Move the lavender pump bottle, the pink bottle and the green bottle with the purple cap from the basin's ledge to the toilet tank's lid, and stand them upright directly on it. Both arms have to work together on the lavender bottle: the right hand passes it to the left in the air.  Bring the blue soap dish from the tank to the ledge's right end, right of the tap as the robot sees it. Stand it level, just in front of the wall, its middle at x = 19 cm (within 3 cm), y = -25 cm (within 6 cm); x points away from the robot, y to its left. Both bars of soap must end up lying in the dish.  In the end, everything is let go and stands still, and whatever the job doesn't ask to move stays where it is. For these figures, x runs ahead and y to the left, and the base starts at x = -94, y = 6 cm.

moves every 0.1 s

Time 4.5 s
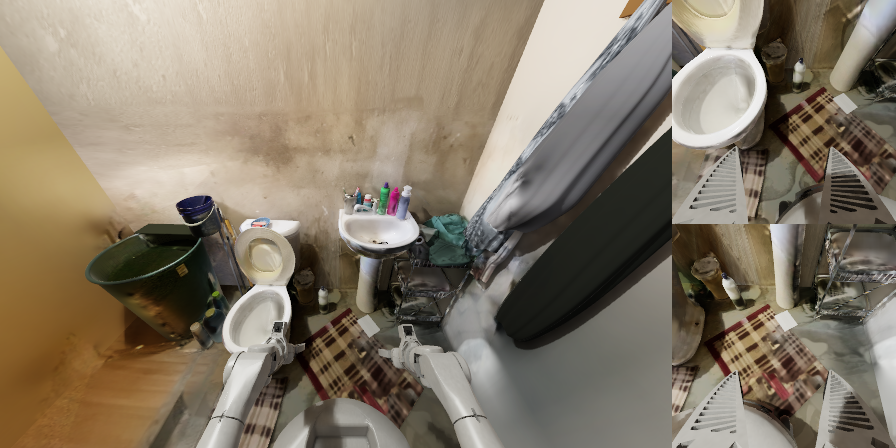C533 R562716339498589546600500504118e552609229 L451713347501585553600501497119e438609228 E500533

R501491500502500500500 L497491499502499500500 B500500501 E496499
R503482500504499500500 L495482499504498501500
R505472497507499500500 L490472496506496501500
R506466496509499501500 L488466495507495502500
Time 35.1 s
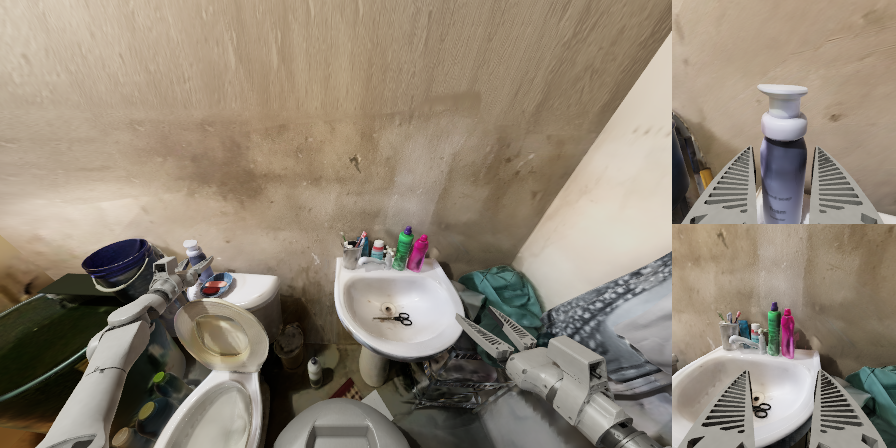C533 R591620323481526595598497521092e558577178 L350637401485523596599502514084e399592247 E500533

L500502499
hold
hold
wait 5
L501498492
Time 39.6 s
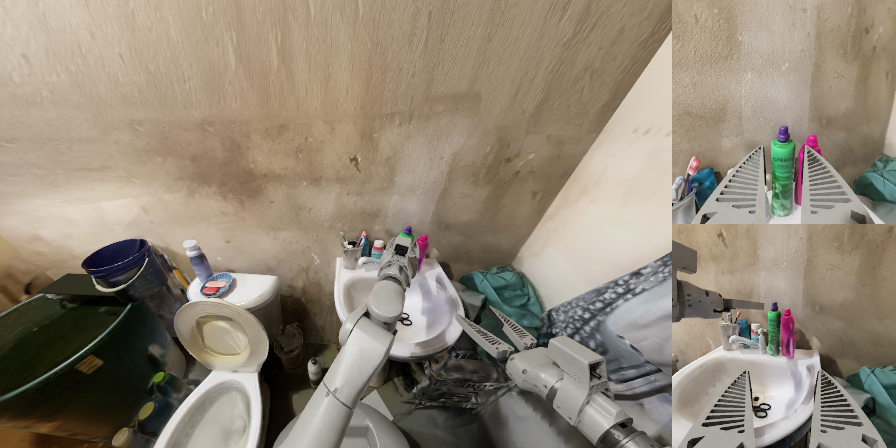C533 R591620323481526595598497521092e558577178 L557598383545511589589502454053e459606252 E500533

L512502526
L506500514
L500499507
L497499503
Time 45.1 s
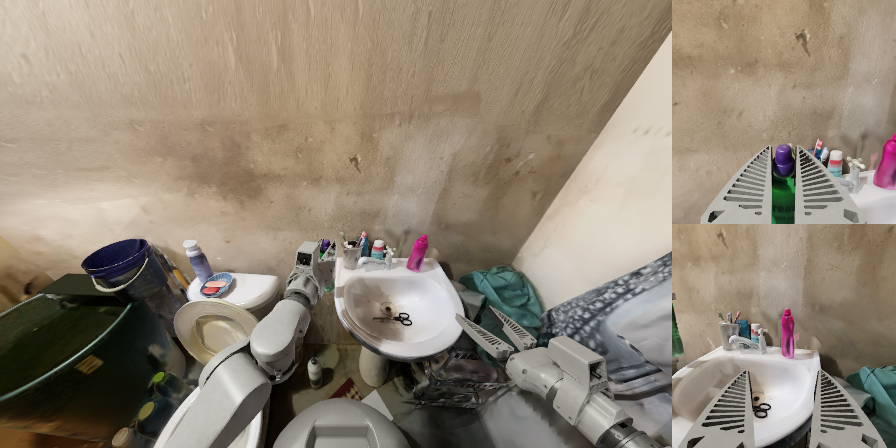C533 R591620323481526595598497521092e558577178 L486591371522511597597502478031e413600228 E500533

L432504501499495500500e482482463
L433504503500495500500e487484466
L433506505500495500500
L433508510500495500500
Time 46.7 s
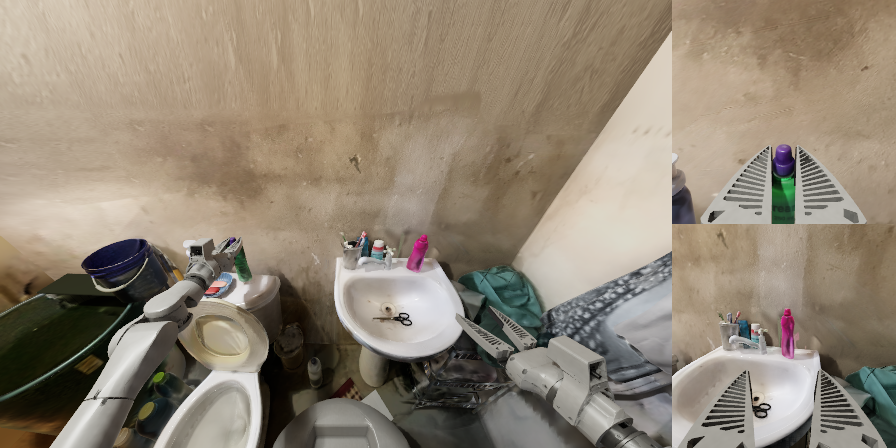C533 R591620323481526595598497521093e558577178 L396611399497512599600502503031e402594230 E500533

L490509506
L496502504
L499498502
L500496501
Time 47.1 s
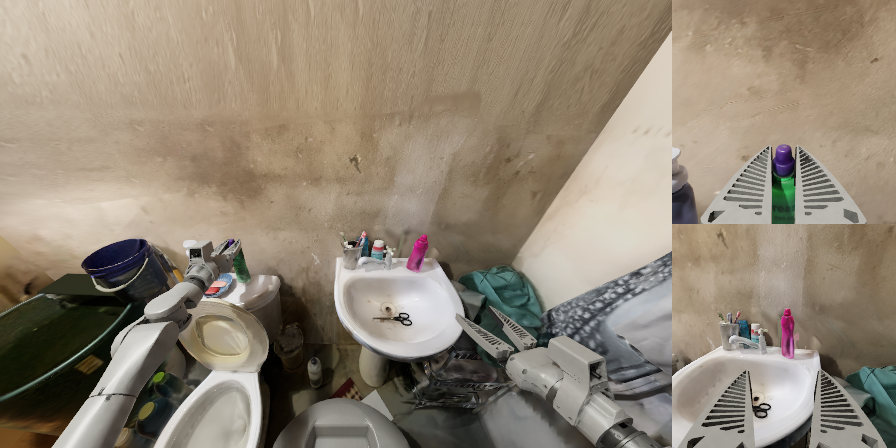C533 R591620323481526595598497521093e558577178 L394613400497512599600502503031e402594232 E500533

L500497501
L500497501
L500497501
L500497501
hold
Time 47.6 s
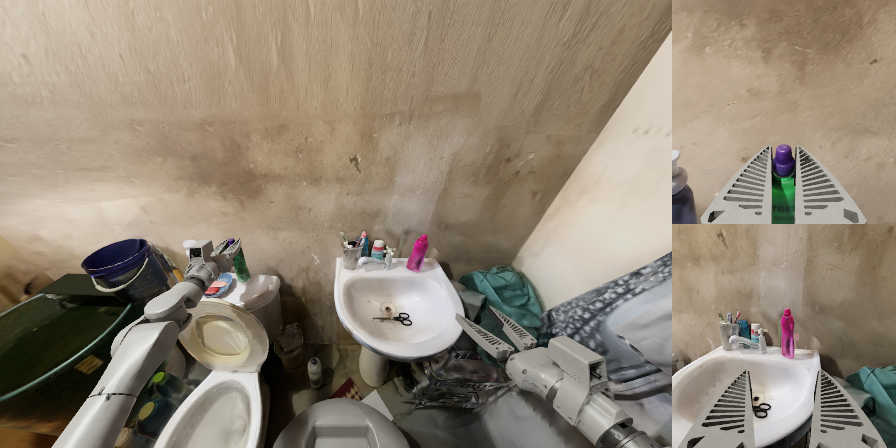C533 R591620323481526595598497521093e558577178 L394612400497511599600502503031e402594232 E500533

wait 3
L500503500
L500507500
L501510499
L501510499
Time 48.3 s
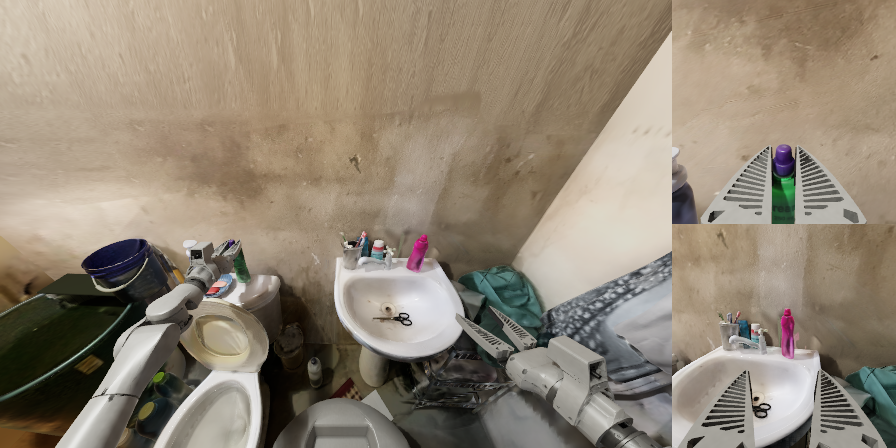C533 R591620323481526595598497521093e558577178 L394614400497511599600502503031e402594232 E500533

L501509500
L501508500
L501504500
hold
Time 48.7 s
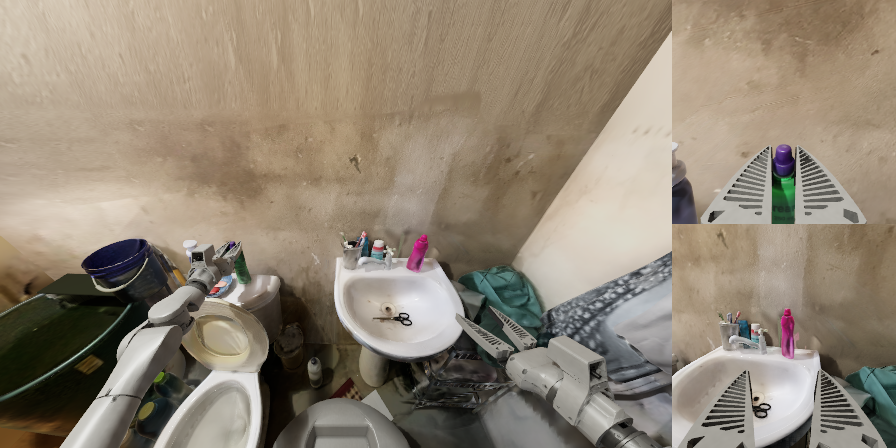C533 R591620323481526595598497521093e558577178 L394616400497511599600502503031e402595232 E500533

L501502499500500500523
L501502499500500500523
L500502500500500500515
hold
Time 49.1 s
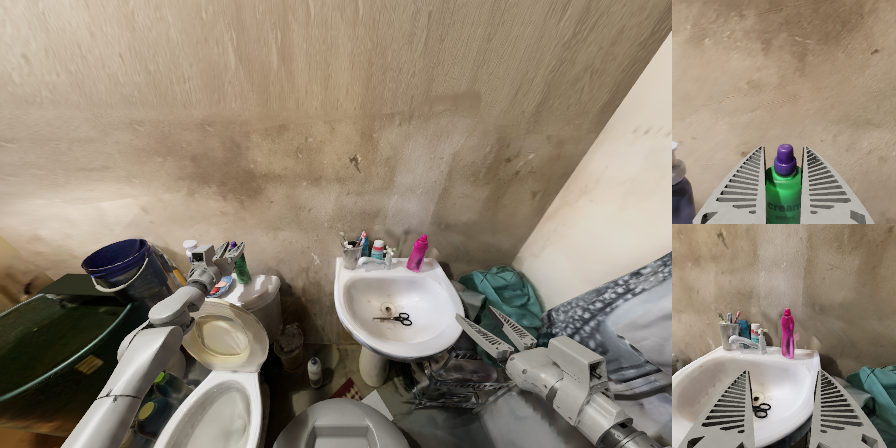C533 R591620323481526595598497521093e558577178 L394616400497511599600502503052e402595232 E500533

hold
hold
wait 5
L501499492
L501497484
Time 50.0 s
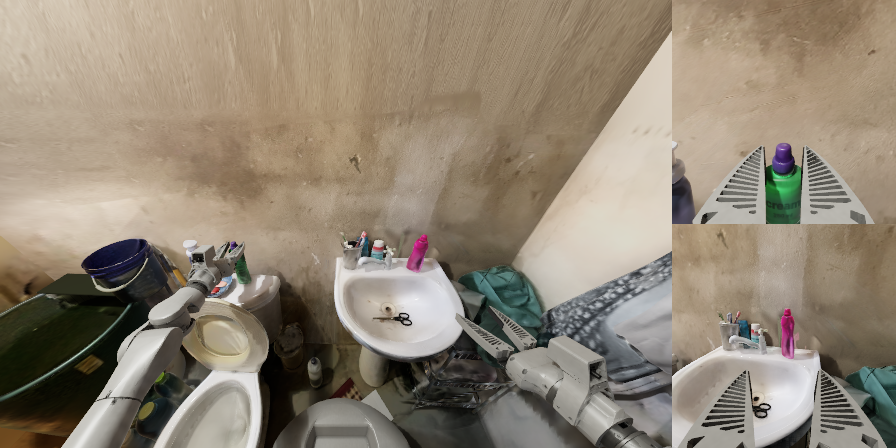C533 R591620323481526595598497521093e558577178 L395616399497511599600503502052e403594230 E500533

L500496471
L500496463
L512497456499501500500
L524496452499502500500
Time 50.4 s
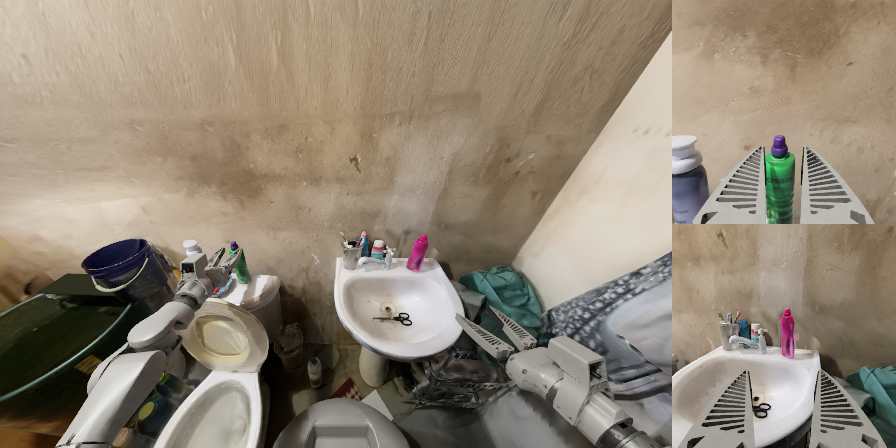C533 R591620323481526595598497521093e558577178 L399613385499510599600503501052e404592218 E500533

L543497458498504499500
L556498465498505500500
L564500469497506500524
L563500470497506500524
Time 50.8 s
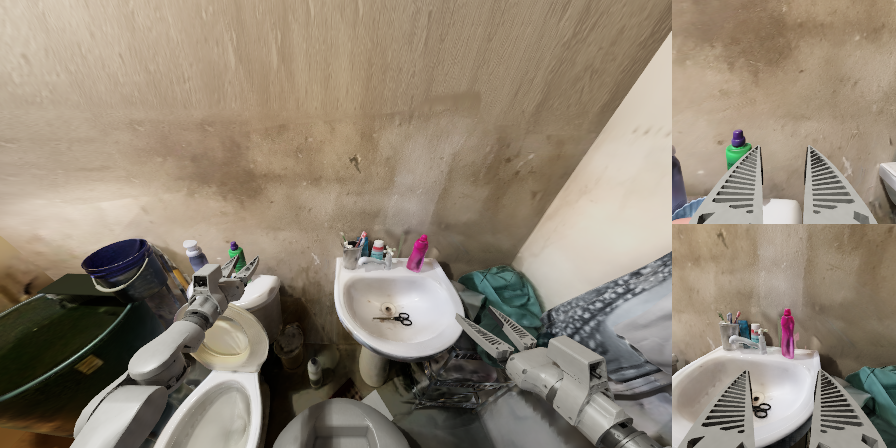C533 R591620323481526595598497521093e558577178 L422611372507512599600503493067e407588205 E500533

L564500472498507500513
L565500474498507500500e511496483
L565499479498507501500e511500490
L565499483497506500500
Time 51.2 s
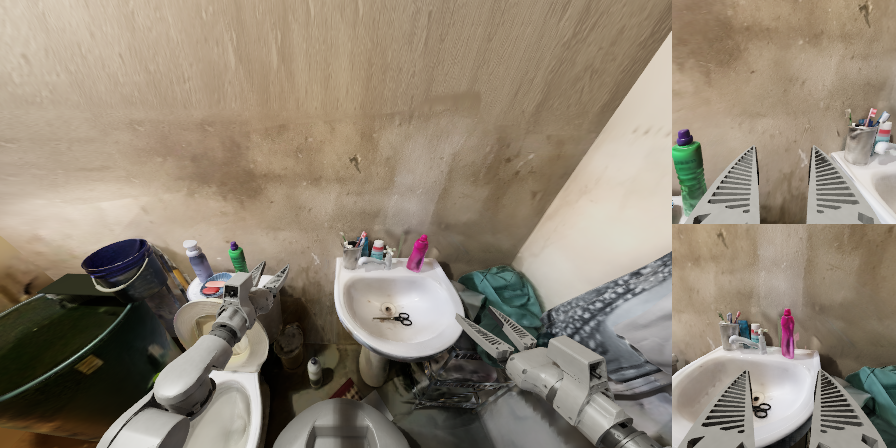C533 R591620323481526595598497521093e558577178 L449610363517514597598503482074e411588200 E500533

L565500488498506500500
L566500492498507501500
L566499497498507501500
L566498501499506501500
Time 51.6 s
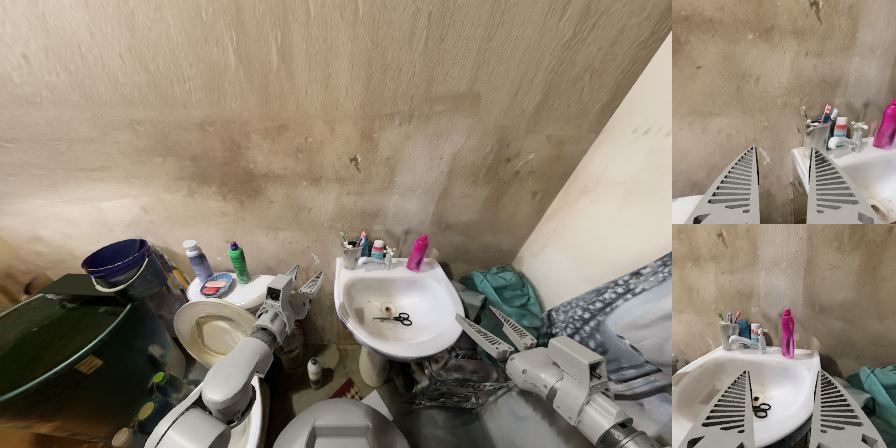C533 R591620323481526595598497521093e558577178 L478610359527517595596503472074e414592206 E500533

L566499505499506501500
L565500508499506501500
L564500511499506501500
L565500512499506501500
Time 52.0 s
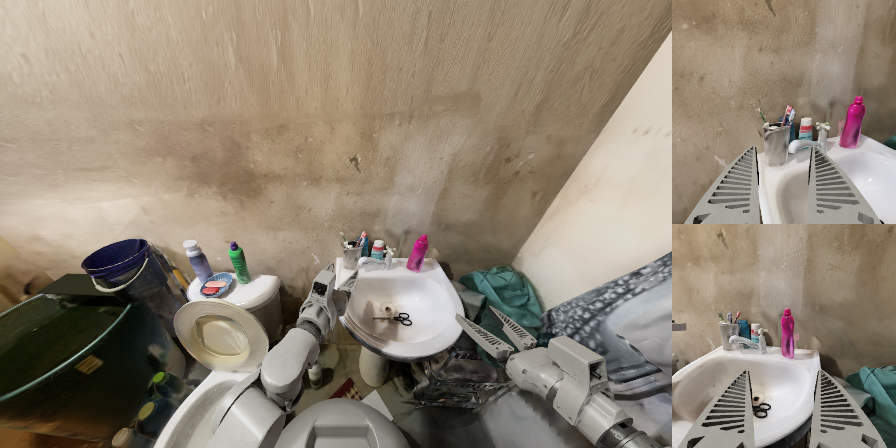C533 R591620323481526595598497521093e558577178 L506611361537519591593503462074e423601219 E500533

L565500513499506501500
L565500513499506501500
L565500513499506501500
L566500514499506500500
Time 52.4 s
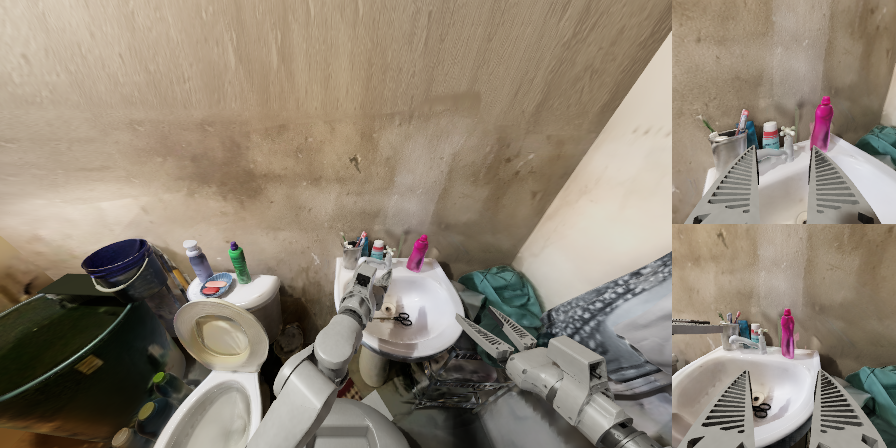C533 R591620323481526595598497521093e558577178 L534612364546521587588503453074e436607235 E500533

L566501515499506500500
L566502516499506501500
L559506523499504501500
L553509529499503501500
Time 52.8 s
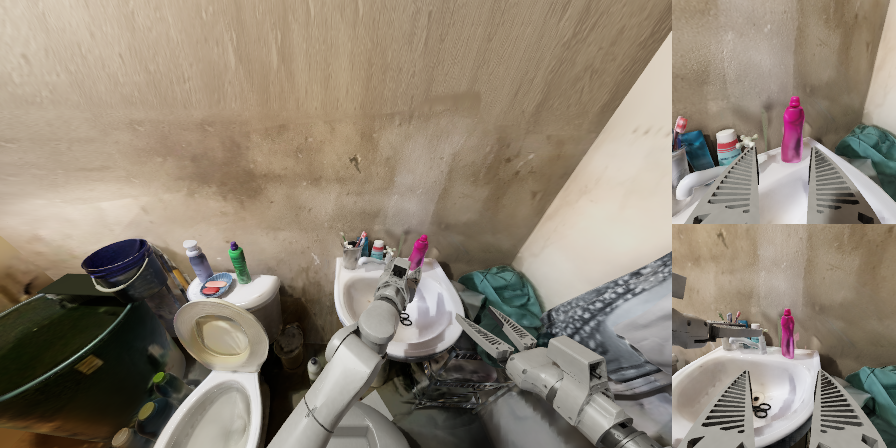C533 R591620323481526595598497521093e558577178 L559615371552523582584503446074e450607250 E500533

L541509531
L532508531
L520508526
L512507523
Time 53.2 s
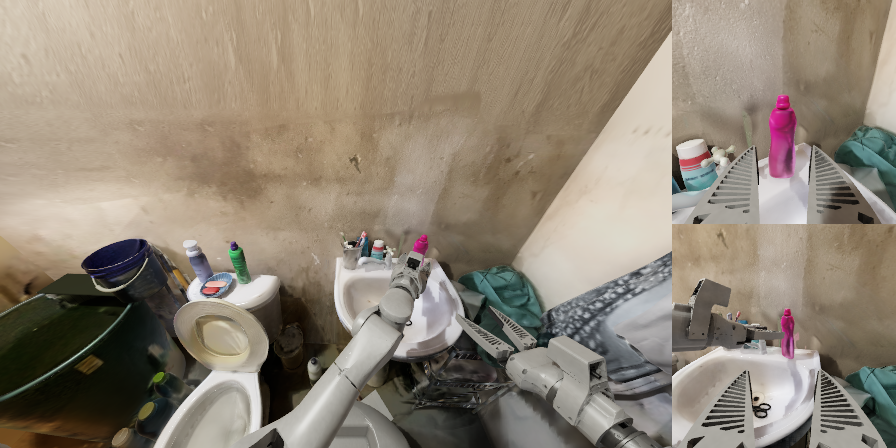C533 R591620323481526595598497521093e558577178 L571619381553523581583503445074e459604262 E500533

L505503513e500495517
L500500506e496498510
L498499503
L497501502
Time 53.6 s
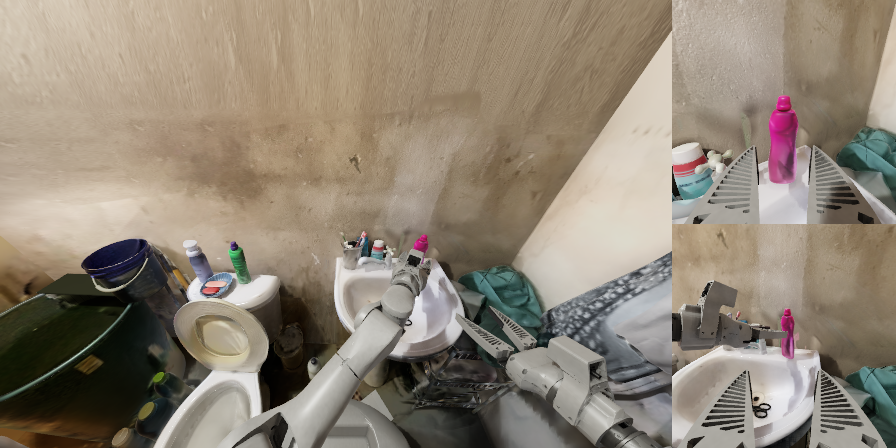C533 R591620323481526595598497521093e558577178 L572619383553523582583503445074e459603266 E500533

L498501501
L498501501
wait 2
L502502506500501500500
L506504511
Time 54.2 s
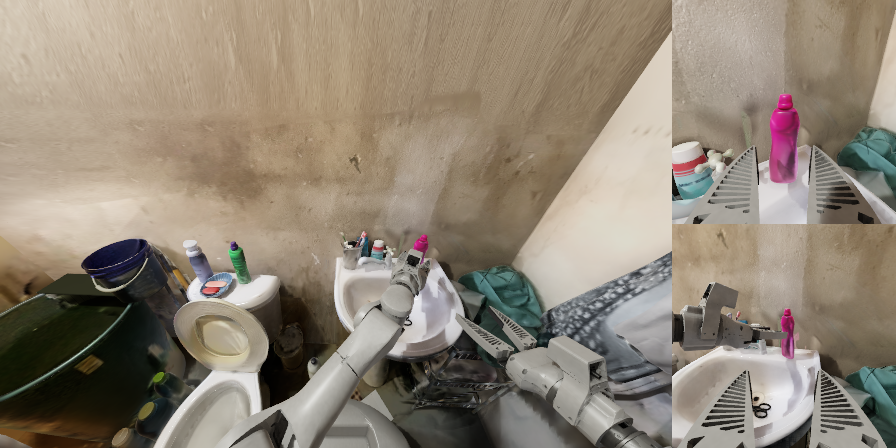C533 R591620323481526595598497521093e558577178 L572620384553523582583503445074e460602267 E500533

L510506517
L514506520
L516505523e507484532
L518504524e508481535
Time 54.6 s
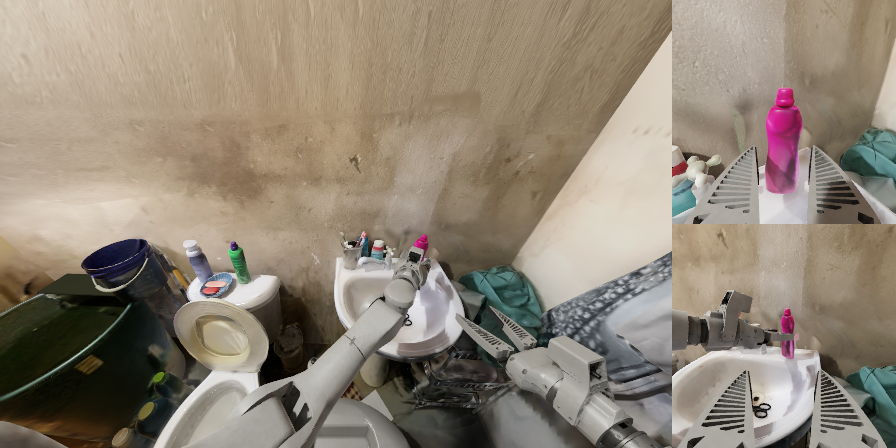C533 R591620323481526595598497521093e558577178 L578624392553524581583502445074e463597276 E500533

L513502524
L512501519
L510500513
L507500510e502487518
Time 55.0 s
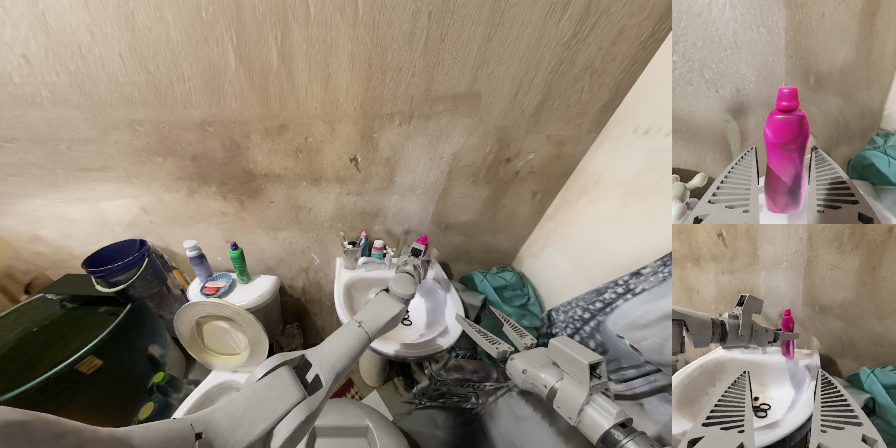C533 R591620323481526595598497521093e558577178 L582625398553523581583502445074e467592284 E500533

L505499504500501499495e499492513
L499497504501500500495
L499499501501500500490
L500499500500500500490
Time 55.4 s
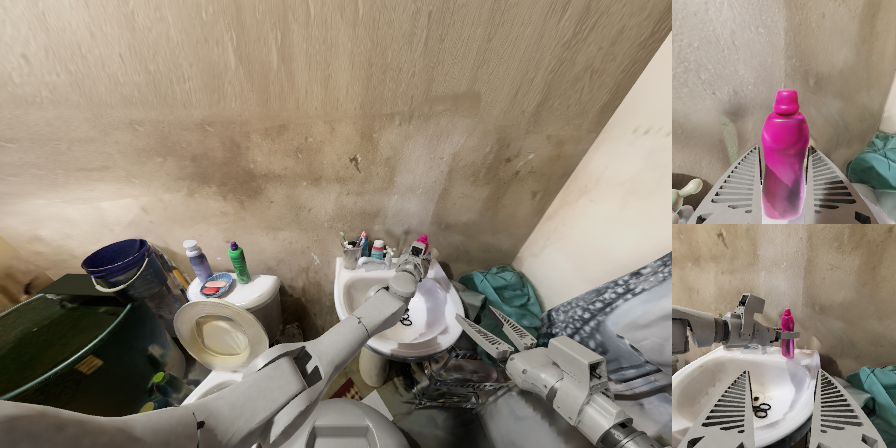C533 R591620323481526595598497521093e558577178 L582625399554523581583502444063e466590286 E500533

L500500500500500500490
L500501500500500500490
L500501500500500500490
L500501500500500501490
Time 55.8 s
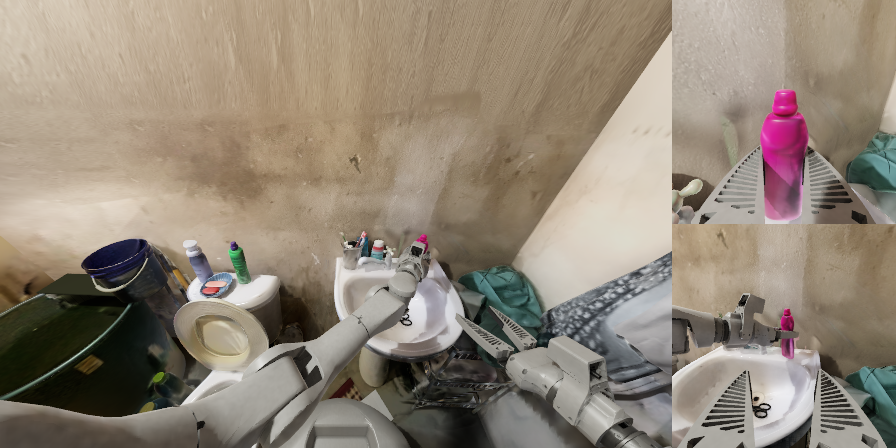C533 R591620323481526595598497521093e558577178 L582625399554522581583502444055e466590286 E500533

L500501500500500501490
L500501500500500500495
L500501500500500500495
L500501500500500500495
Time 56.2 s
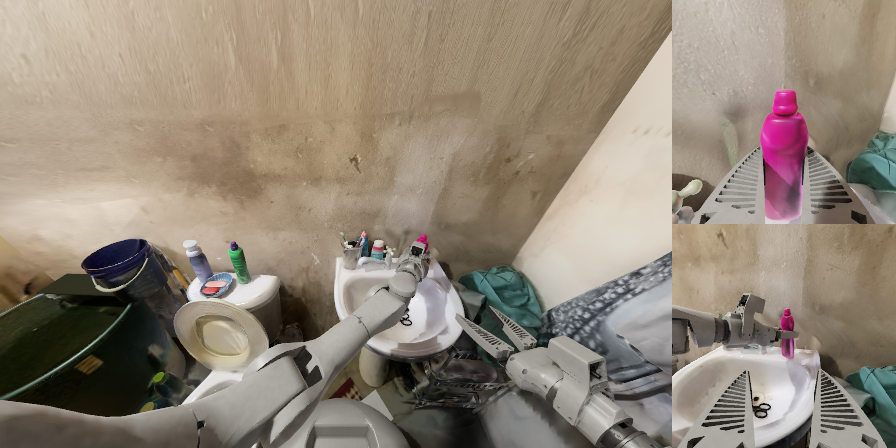C533 R591620323481526595598497521093e558577178 L582625400554523581583502444055e466590286 E500533

L500500500500500500505
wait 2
L499496496
L498491492
L495486483
L493483475e481514488
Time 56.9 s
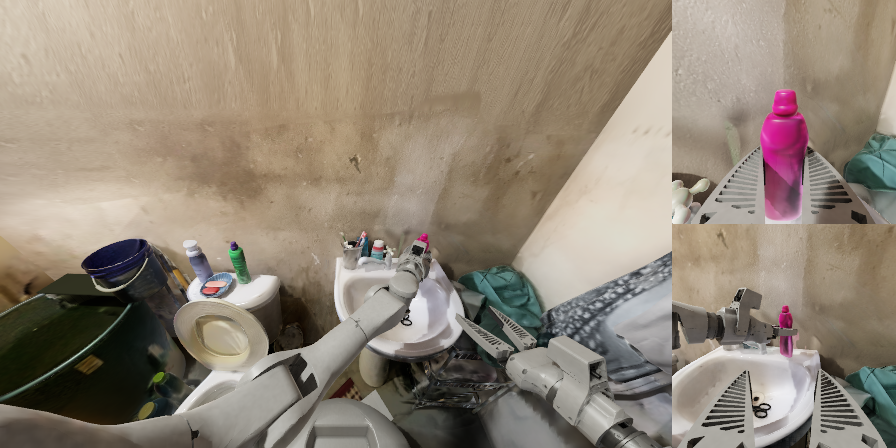C533 R591620323481526595598497521093e558577178 L581621395554523581583502445055e463593283 E500533

L487481465e476518482
L481478461
L464485460500498500500
L449492463499496500500
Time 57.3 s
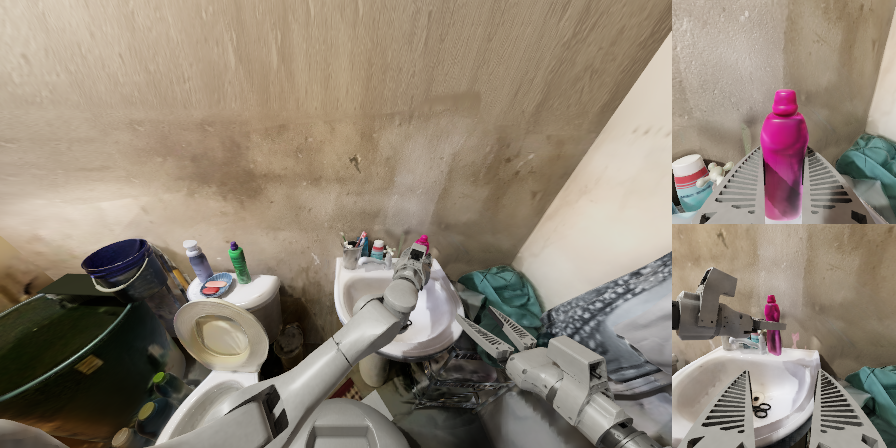C533 R591620323481526595598497521093e558577178 L570613382552522582584502446055e452601273 E500533

L436500468499494500500
L431503473500493500500
L430505476500493501500
L429505479499493501500
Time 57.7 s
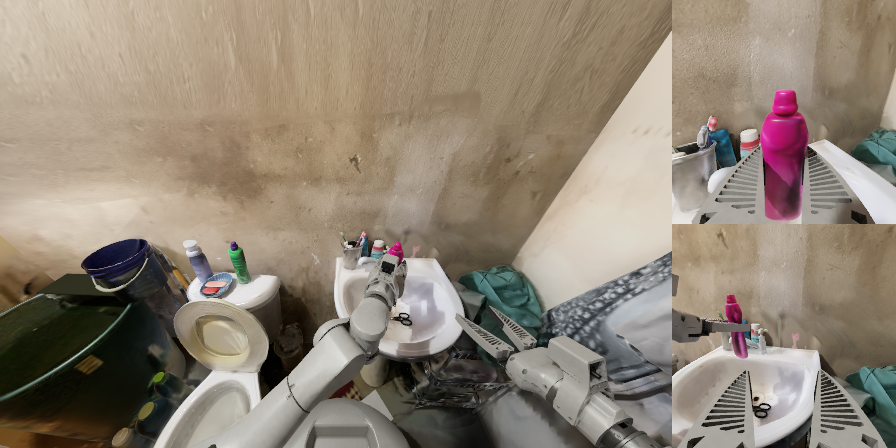C533 R591620323481526595598497521093e558577178 L544613372544522587589503454055e435606257 E500533

L428504484499493500500e460500455
L430505486499493500500e461496455
L431504489500493500500
L432502493500494499500
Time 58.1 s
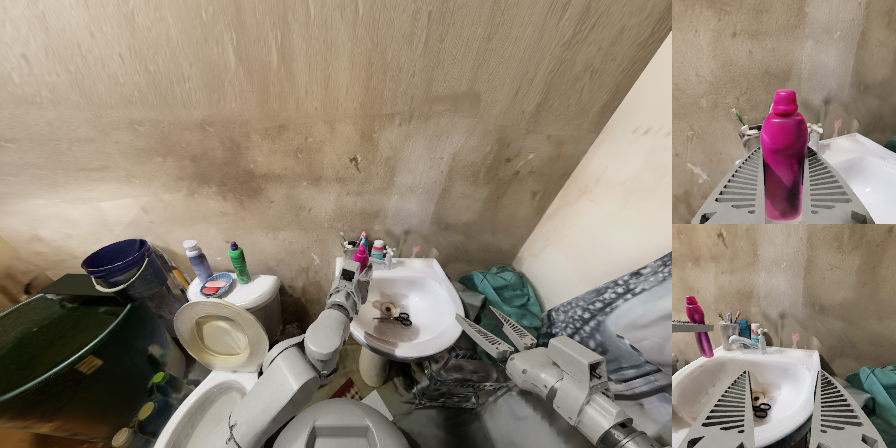C533 R591620323481526595598497521093e558577178 L514614370534523591594503465055e420604242 E500533

L432502495500494499500
L433502496500494500500
L434502497499494500500
L434502497499494499500
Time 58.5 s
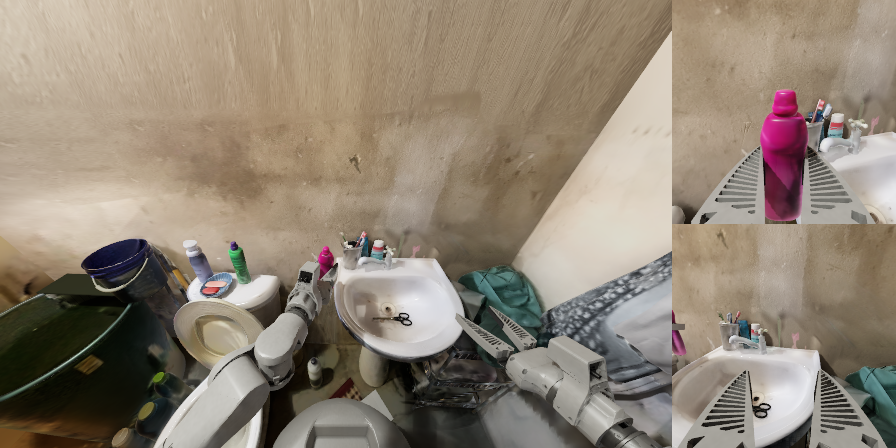C533 R591620323481526595598497521093e558577178 L485615371524523594597503474055e407597230 E500533

L434503498500494499500e481480465
L435504498500495499500e485481466
L435506499499494499500
L434508501499494499500
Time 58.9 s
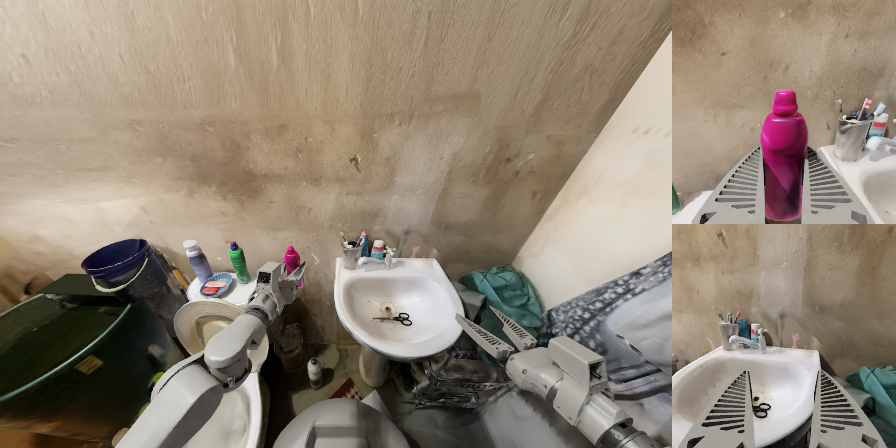C533 R591620323481526595598497521093e558577178 L457616372515523596599503483055e400589219 E500533

L435508504500494499500
L433508506500494500500
L434510508500493499500
L435511511500493499500e500498495
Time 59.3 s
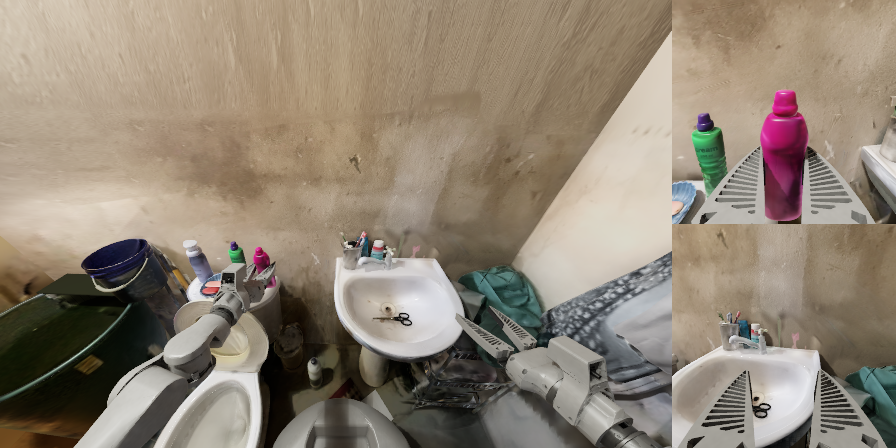C533 R591620323481526595598497521093e558577178 L429620375506523597600503493055e397585214 E500533

L436513513500494499500
L437511515501494499500
L448515515501495500500
L457519514501497500500
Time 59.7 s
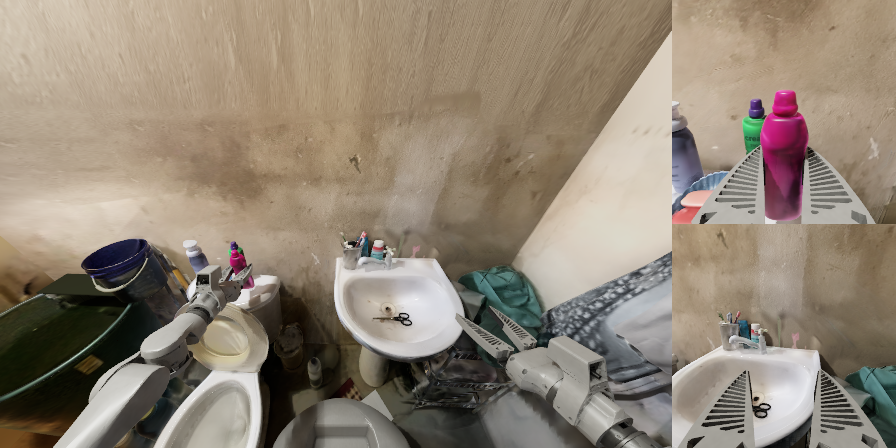C533 R591620323481526595598497521093e558577178 L406627380499524597600503501055e397586216 E500533

L469519512
L475517511
L486512509e505508510
L493509507e505507507
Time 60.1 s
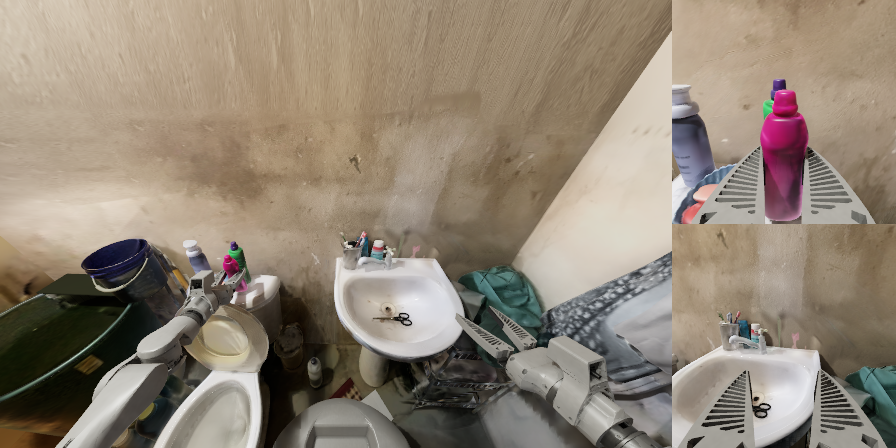C533 R591620323481526595598497521093e558577178 L397635383498524597600503501055e397587220 E500533

L498501505
L500497503
L504496502
L504496501
L503496501
L503496501
